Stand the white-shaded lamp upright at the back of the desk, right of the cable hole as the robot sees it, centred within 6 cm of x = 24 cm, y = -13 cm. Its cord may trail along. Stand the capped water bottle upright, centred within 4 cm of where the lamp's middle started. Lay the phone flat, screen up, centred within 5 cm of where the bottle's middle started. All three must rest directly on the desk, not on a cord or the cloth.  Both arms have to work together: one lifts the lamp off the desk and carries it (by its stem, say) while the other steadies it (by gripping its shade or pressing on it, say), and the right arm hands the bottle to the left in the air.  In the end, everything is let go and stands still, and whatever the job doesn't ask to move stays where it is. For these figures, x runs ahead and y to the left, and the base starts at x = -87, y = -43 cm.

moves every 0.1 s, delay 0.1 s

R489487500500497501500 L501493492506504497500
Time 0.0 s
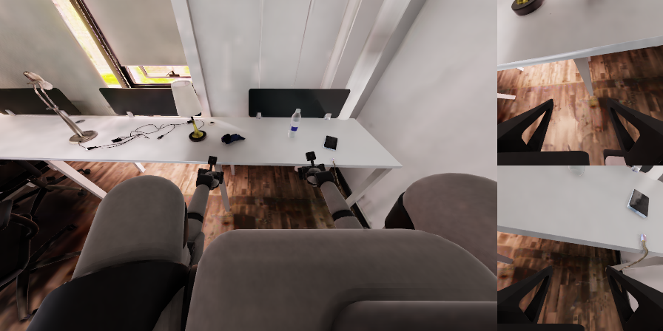C546 R585651394514563577597476501089e575602275 L444657390487567573598522497089e454603272

R477475500499494501500 L497484484512506495500
R462459502500491502500 L495481469517510491500
R455453502499489503500 L494481461520512490500
R449448502499487503500 L497479457522514489500
R449447503499486502500 L500478457522515488500
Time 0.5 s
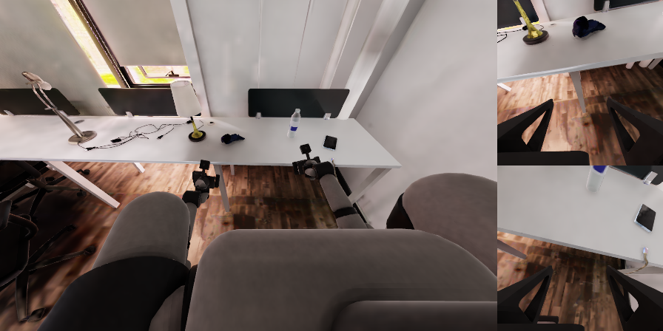C546 R571636393503565576597479514089e577601275 L445645381509543590598509486089e449606253

R446449502499486503500 L500477459522514489500
R445450502499486503500 L499477462522513490500
R445450502500486503500 L500483470517510491500
R444449502500485503500 L497490477511507494500
R443448502499485504500 L497496488505503497500
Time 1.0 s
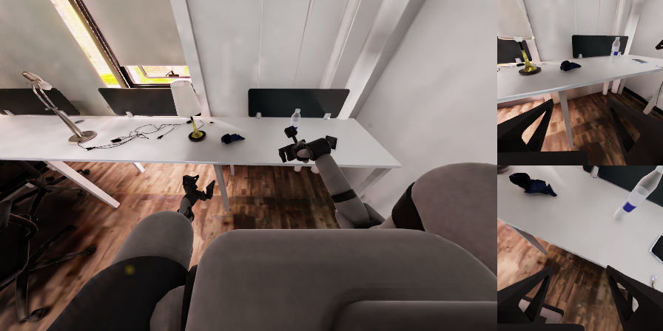C546 R545613394483567572592484537089e578595285 L447632363535503594594500465089e449606236

R443447502499485504500 L495500496
R442446502500486503500 L496501500
R442448500500486503500 L496501500
R442450500499485503500 L496501500
R444451500498485503500 L496501500
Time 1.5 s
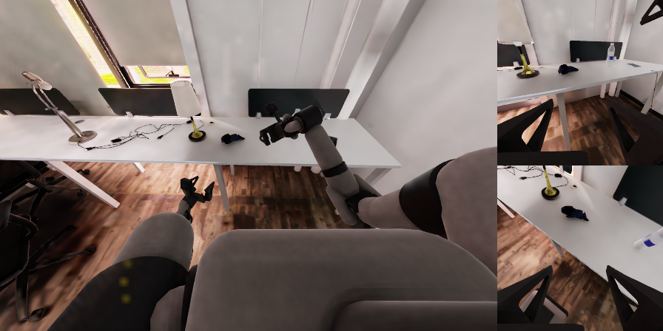C546 R518589394462566564581490558089e573583300 L446631361537500593593499463089e450606234

R443450500499486503500 L497501500
R442448499499486503500
R441450497498485503500
R442449498499485503500
R443449498500485503500e479444520
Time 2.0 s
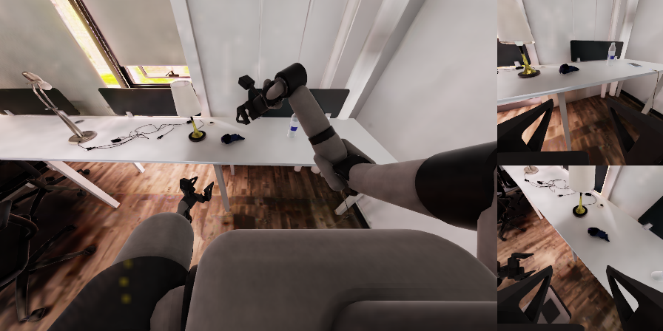C546 R492566394445566550565497576089e563564313 L446632361537500593593500463089e450606234

R443450497500485503500e477441515
R454457498500489502500
R461464497500490501500
R477480498500494501500
R492493499
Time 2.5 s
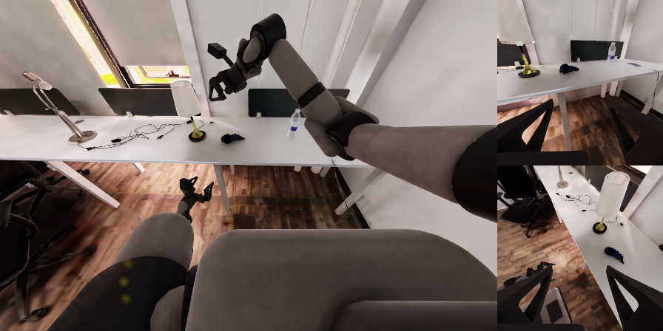C546 R469546393432564536548501588089e553542319 L446632361536500593593500464089e450606234

hold
R499502500
R499502500
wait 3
B505500502
B510501503
B515501504
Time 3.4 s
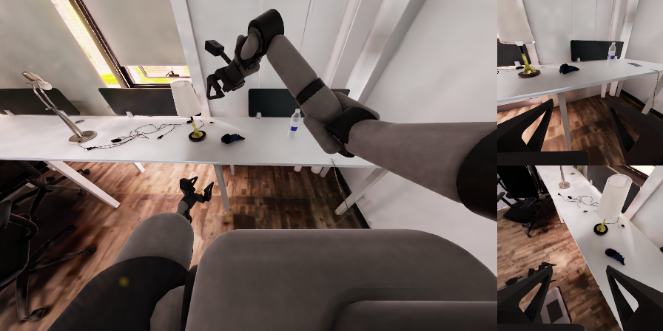C546 R468545393432564535547501588089e552540320 L445632361536500593593500464089e450606235

B518501505
B519502505
B519502505
B519502505
B519502505
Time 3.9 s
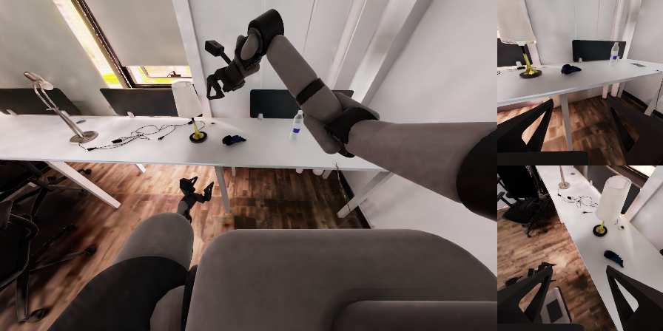C545 R470544385432564535547501588089e553539312 L447631353536500593593500464089e451605226

B519502504
B519502504
B519502505
B519502505
B519502505
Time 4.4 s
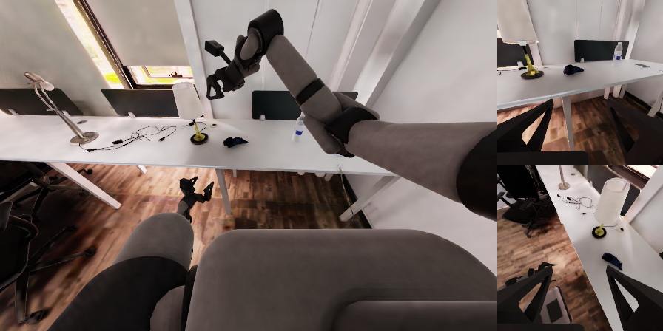C546 R468547390432564536548501588089e551541316 L445633358537500593593500463089e448607231

B519502505
B519502505
B519502505
B520502505
B520502504
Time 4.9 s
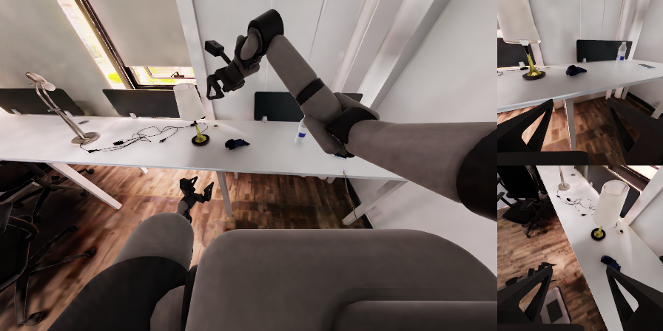C546 R471547387432564536547501588089e554542313 L448633355537500593593500463089e451607228

B520503505
B519503505
B519503505
B519502505
B519502505
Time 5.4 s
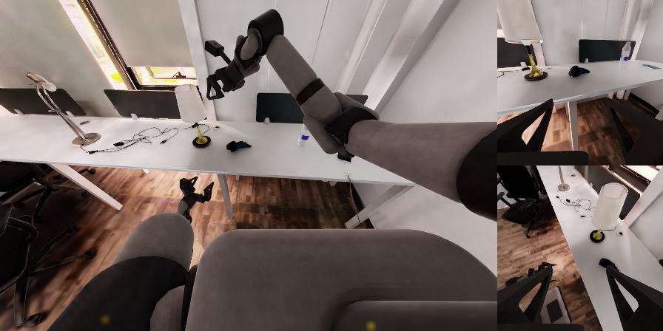C546 R469549387432564536548501588089e552543313 L446635356537500593593500463089e449609229

B519502504
B519502504
B519502505
B519502505
B519502505
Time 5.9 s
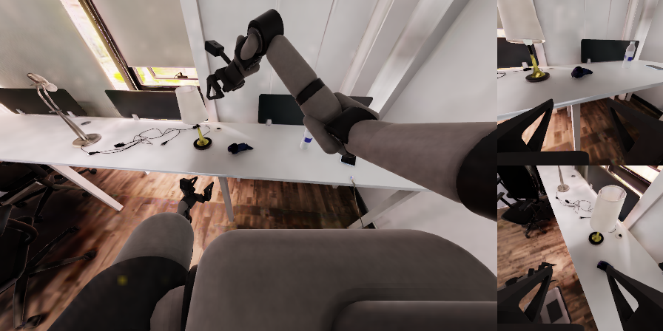C546 R467543383432564535547501588089e551538310 L444629352536500593593500464089e449603225

B519502505
B519502505
B519502505
B519502505
B519502504
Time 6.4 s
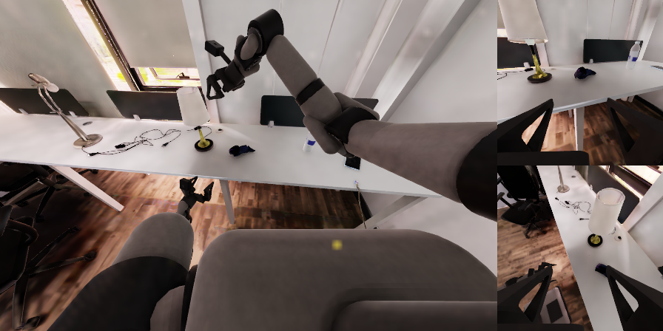C546 R467545390432564535547501588089e551540317 L445631359537500593593500463089e448605232

B519502504
B519502505
B520502505
B520502505
B520502505
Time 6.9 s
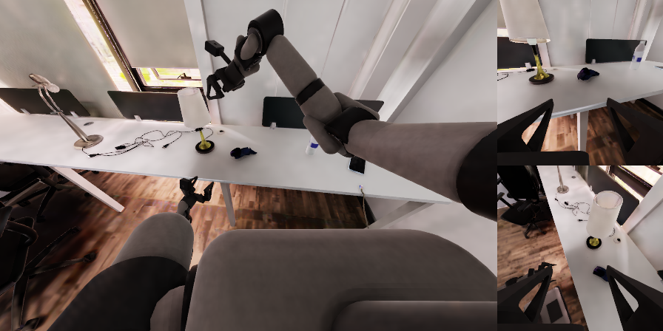C546 R475545392432564536548501588089e557540318 L452632361537500593593500463089e455605234

B519502505
B519502505
B519502505
B519502505
B519502504
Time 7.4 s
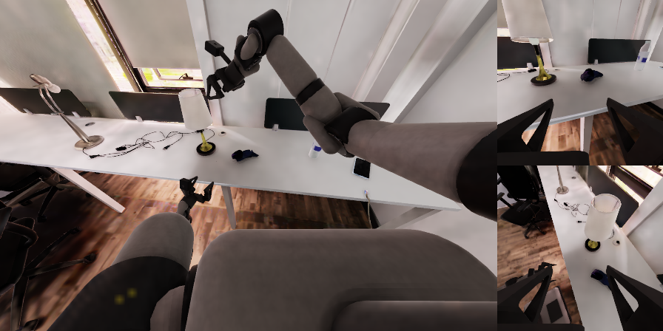C546 R472547386432564535546501589089e556541313 L449633354536500593593500464089e455607227

B519502504
B519502505
B519502505
B519502505
B519502505
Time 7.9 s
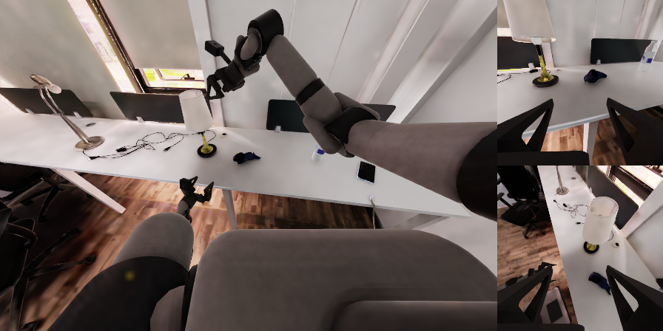C546 R470544389432564536548501588089e553538315 L447630357537500593593500463089e450604230

B519502505
B520502505
B520502505
B520502505
B519502505
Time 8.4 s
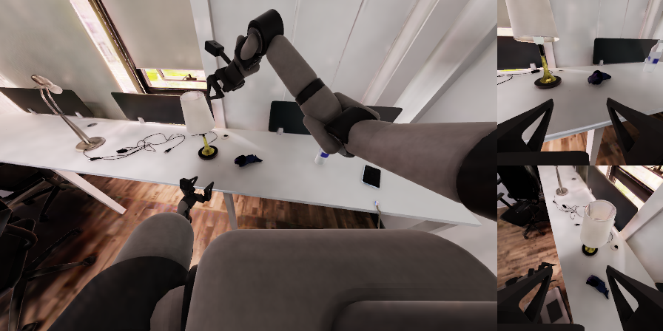C545 R469547389433564537549501587089e551542314 L446633358538500592592500462089e447607231

B519502504
B519502504
B519502505
B519502505
B519502505
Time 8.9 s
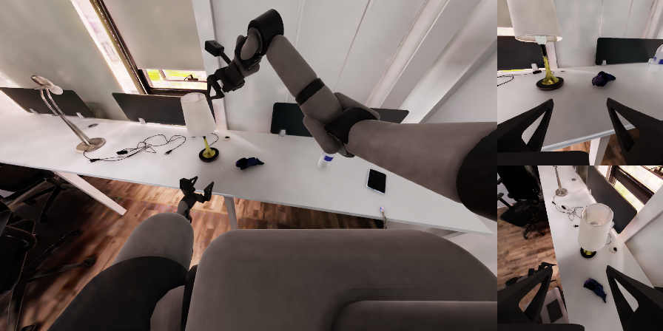C546 R470545387432564535547501588089e553540314 L447632356537500593593500463089e451606229

B519502505
B519502505
B519502505
B519502505
B519502505
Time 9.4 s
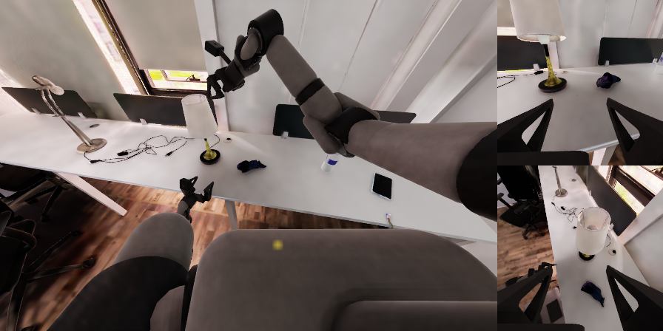C546 R467549389432564535547501588089e550544316 L444635357536500593593500464089e448609230

B519502504
B520502504
B520502505
B520502505
B519502505
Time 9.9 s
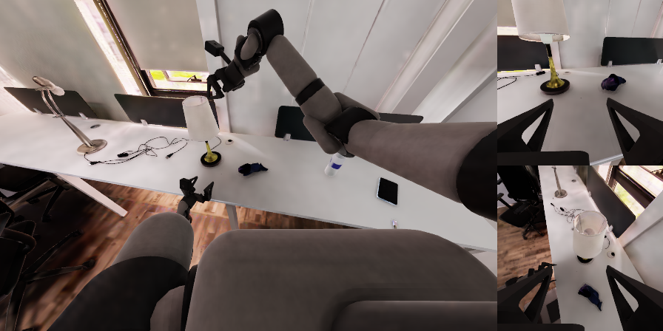C547 R469549383432564535547501588089e552544310 L446635352536500593593500464089e450609225

B519502505
B519502505
B519502505
B519502505
B519502505
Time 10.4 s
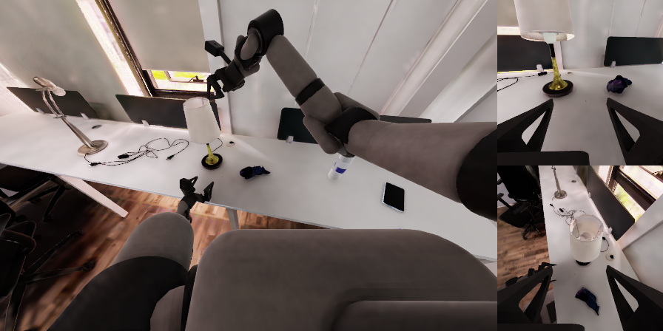C546 R469547386432564535547501588089e552542313 L446633354536500593593500464089e451607227

B519502505
B519502505
B519502504
B520502504
B520502505
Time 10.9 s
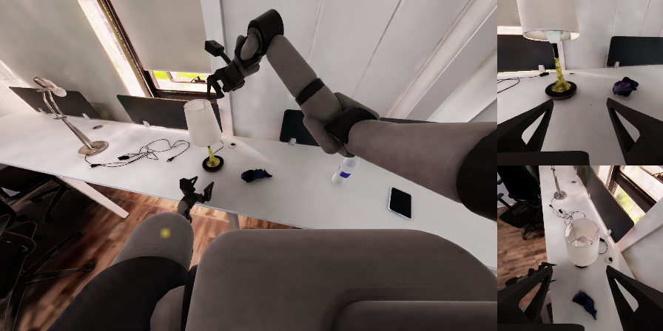C546 R470546386432564535547501588089e553541313 L447632355537500593593500463089e451606228

B520502505
B519502505
B519502505
B519502505
B519502505
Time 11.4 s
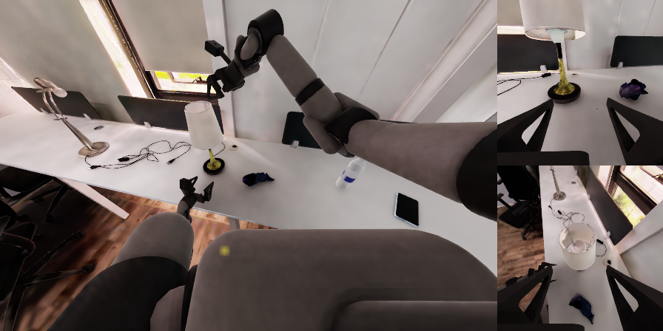C546 R466546393432564536548501588089e548541319 L442632361537500593593500463089e446606234

B519502505
B519502504
B519502504
B519502505
B519502505
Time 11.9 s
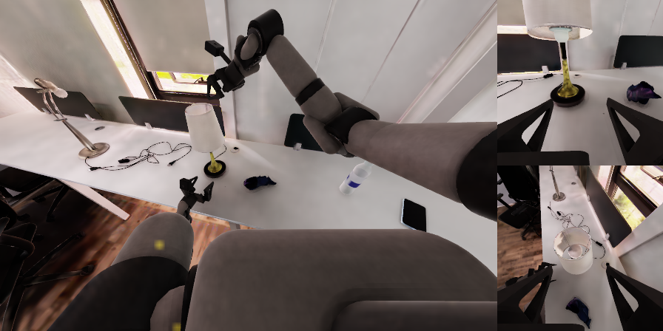C546 R471546387432564535547501588089e554541314 L448632355536500593593500464089e453606228

B520502505
B520502505
B520502505
B519502505
B519502505
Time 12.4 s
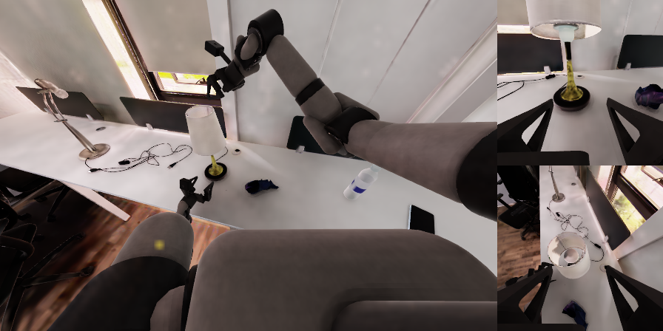C546 R468547390432564535546501589089e552542318 L446634358535500594594500465089e451607231

B519502505
B519502505
B515502503
B510501502
hold
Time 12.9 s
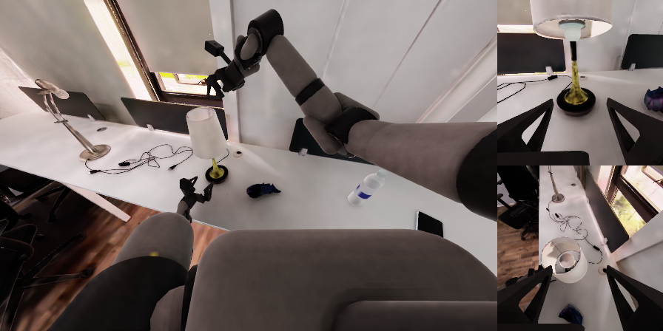C546 R469551383432564535547501588089e552546310 L446638352537500593593500463089e450611225

hold
hold
hold
hold
R493507504500500499464 L503502513500500500473
R486513507500500499464 L506503525501501500473
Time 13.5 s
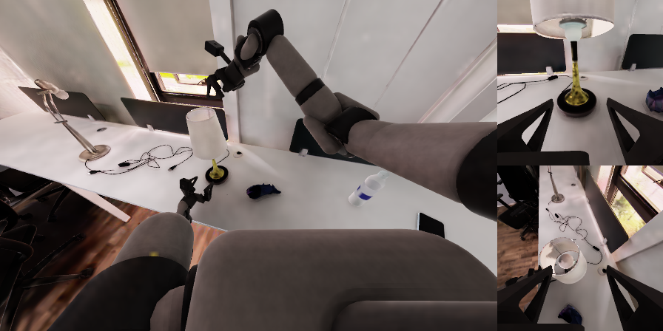C546 R471545386432564536548501588083e553540312 L447632355537500593593500463083e451605229

R478521509500500499477 L510501539501501500484
R474522511 L511496547
R478522510 L511496544
R482520507 L511496538
R487517506 L510496530
